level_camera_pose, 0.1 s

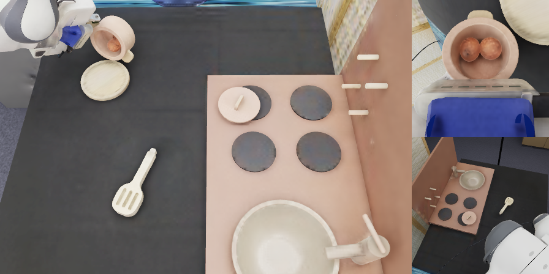R -306 640 657, 62 52 59, -66 75 2, 39. Camera 758, -2 89 46, 100 2 0
R424660414562552559434575502039

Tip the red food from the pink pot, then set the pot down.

R422660413562547563435576508000
